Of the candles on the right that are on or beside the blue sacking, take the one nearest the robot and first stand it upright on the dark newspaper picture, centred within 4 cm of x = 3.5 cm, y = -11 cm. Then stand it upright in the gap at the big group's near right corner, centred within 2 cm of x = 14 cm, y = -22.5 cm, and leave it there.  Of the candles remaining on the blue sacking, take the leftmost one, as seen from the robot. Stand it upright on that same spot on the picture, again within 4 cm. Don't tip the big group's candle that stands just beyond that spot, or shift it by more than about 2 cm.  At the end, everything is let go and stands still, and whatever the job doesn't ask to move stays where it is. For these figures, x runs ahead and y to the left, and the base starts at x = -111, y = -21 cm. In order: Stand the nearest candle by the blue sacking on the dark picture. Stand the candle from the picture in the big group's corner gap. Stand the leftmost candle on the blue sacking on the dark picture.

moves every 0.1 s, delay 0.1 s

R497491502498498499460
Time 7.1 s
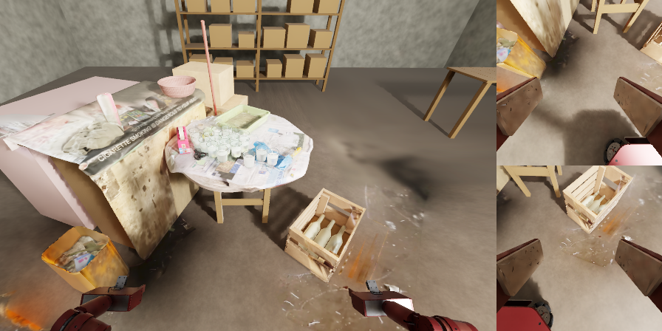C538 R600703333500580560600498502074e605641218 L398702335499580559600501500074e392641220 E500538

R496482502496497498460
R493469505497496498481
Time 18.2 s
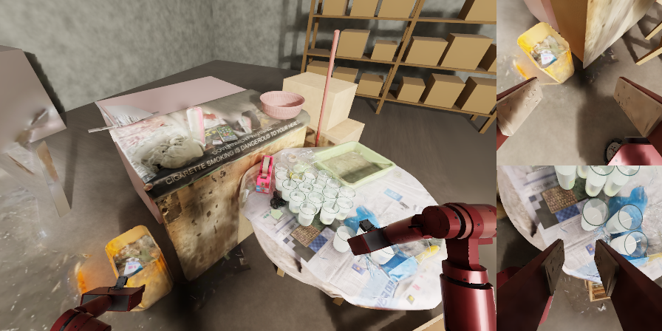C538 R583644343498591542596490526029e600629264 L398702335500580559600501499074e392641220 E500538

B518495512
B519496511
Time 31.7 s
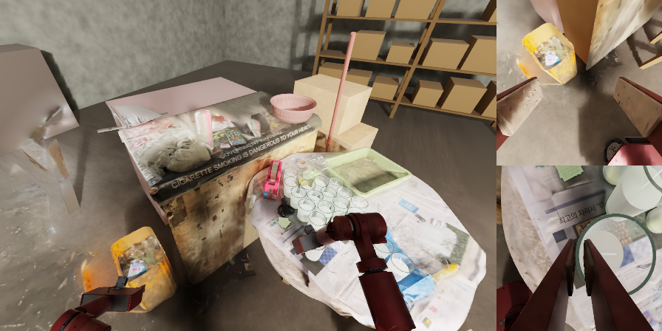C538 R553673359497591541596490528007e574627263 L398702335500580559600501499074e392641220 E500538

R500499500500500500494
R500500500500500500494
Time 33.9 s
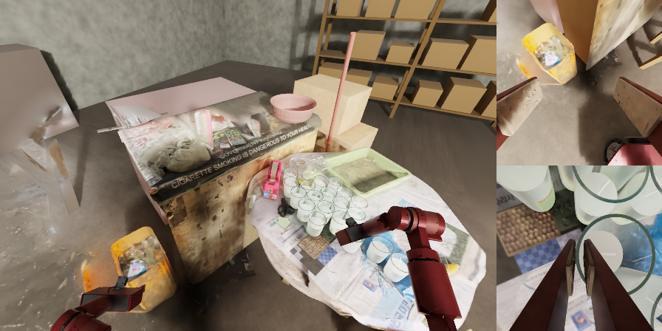C538 R590672367498591542596490526022e592626268 L398702335500580559600501499074e392641220 E500538

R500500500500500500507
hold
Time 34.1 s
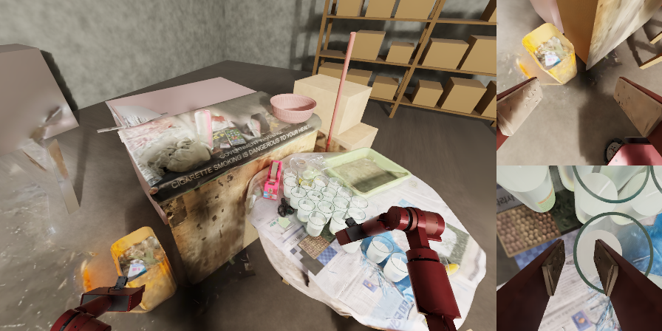C538 R590672367499591542596490526028e592626268 L398702335500580559600501499074e392641220 E500538

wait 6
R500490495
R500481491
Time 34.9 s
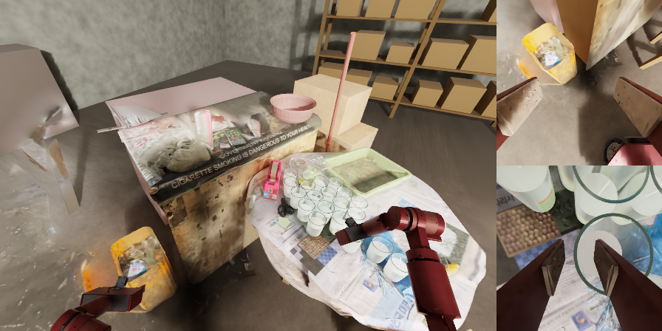C538 R590670367499591542596489526028e592626268 L398702335500580559600501499074e392641220 E500538

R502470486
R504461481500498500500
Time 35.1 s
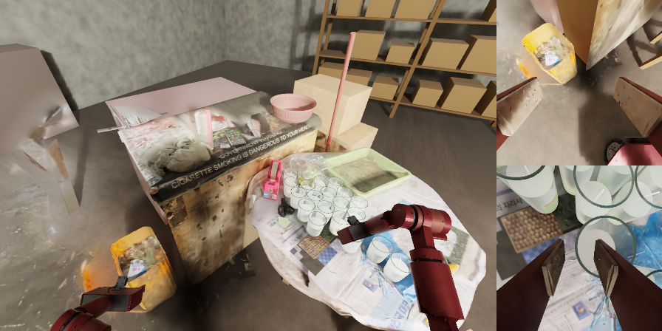C538 R590666365499591542596489526028e592626267 L398702335500580559600501499074e392641220 E500538

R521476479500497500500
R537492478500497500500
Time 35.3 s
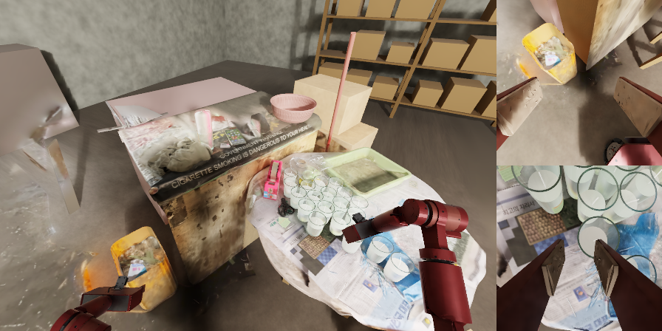C538 R592658360497591542595490528028e594627267 L398702335500580559600501499074e392641220 E500538

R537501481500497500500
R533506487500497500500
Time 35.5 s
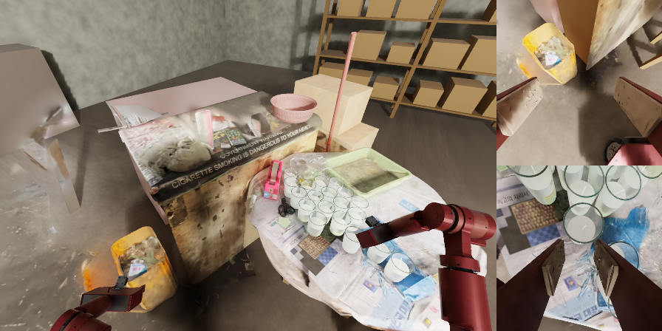C538 R600657356496591542595490531028e599628264 L398702335500580559600501499074e392641220 E500538

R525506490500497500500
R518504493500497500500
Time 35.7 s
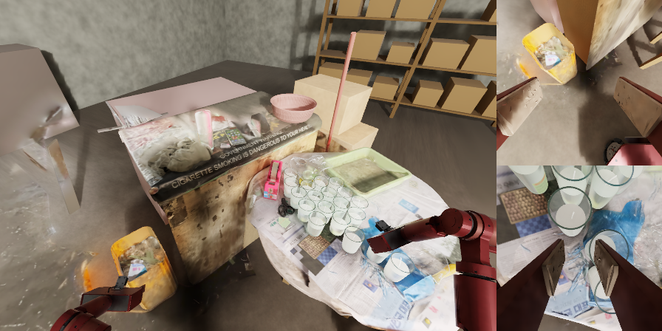C538 R606659353495591542594490533028e603629262 L398702335500580559600501499074e392641220 E500538

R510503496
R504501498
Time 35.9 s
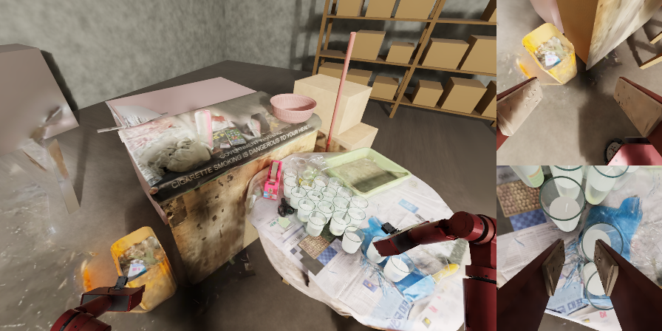C538 R610660352495591542593489535028e606630260 L398702335500580559600501499074e392641220 E500538

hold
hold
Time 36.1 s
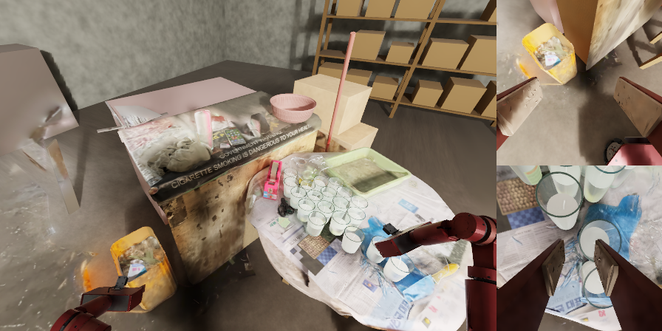C538 R610660352495591542593490535028e606630260 L398702335500580559600501499074e392641220 E500538

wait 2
R500508504
R500516507
R499521509
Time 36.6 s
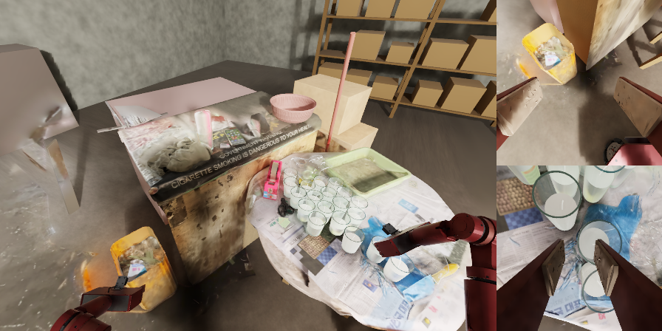C538 R611663353495591542593489535028e606630260 L398702335500580559600501499074e392641220 E500538

R499524511
R499520509
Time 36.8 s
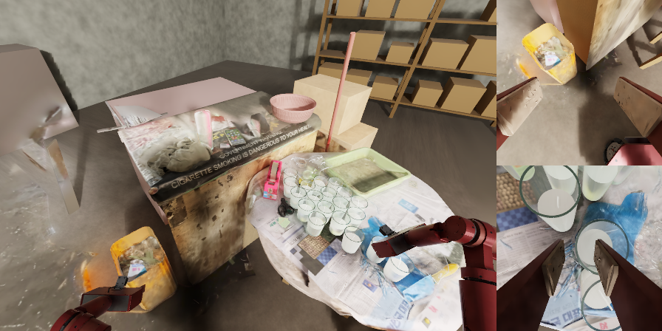C538 R611667355495591542593489535028e606630260 L398702335500580559600501499074e392641220 E500538

R499514507
R500507504500500501471
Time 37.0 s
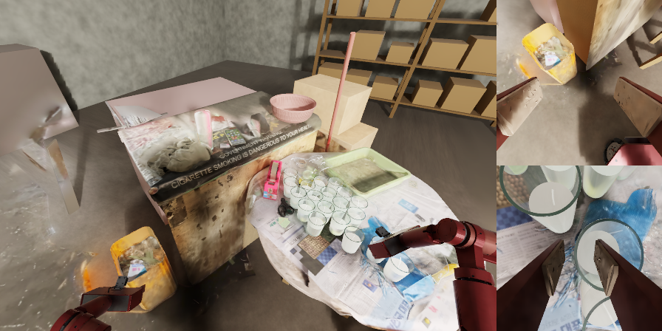C538 R610672357495591542593490535028e605630260 L398702335500580559600501499074e392641220 E500538

R500501501500500501471
R500500500500500500493
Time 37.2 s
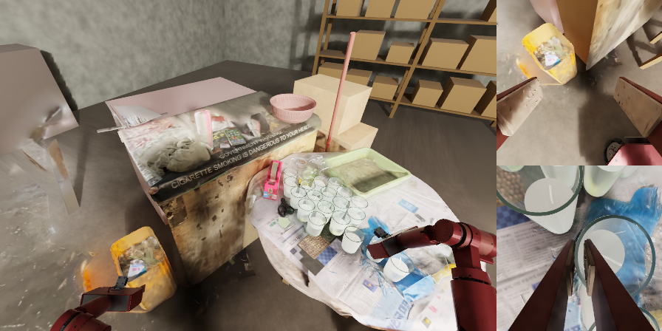C538 R610672357494591542593490535007e605630260 L398702335500580559600501499074e392641220 E500538

R500500500500500500493
R500499500500500500493
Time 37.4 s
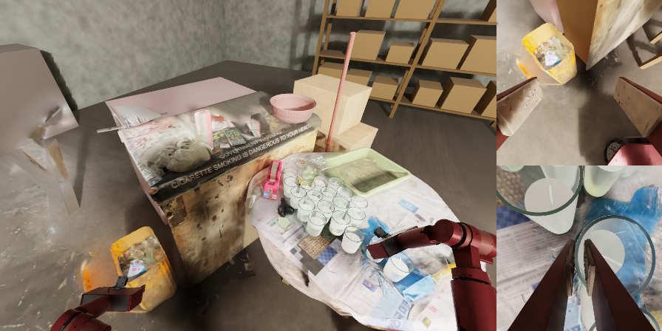C538 R610672357494591542593490535007e605630260 L398702335500580559600501499074e392641220 E500538

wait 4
R498491500
R495482499
R487482491
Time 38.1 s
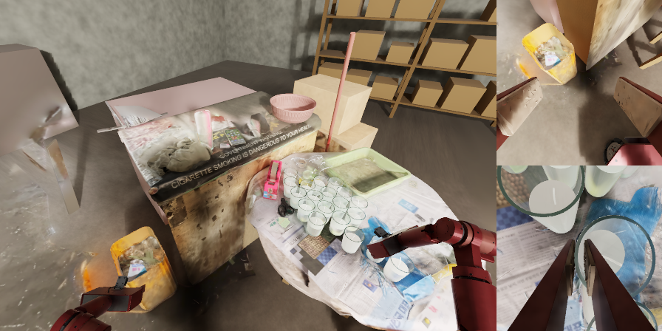C538 R609669357494591541593490535007e604630261 L398702335500580559600501499074e392641220 E500538

R479486483
R474494480
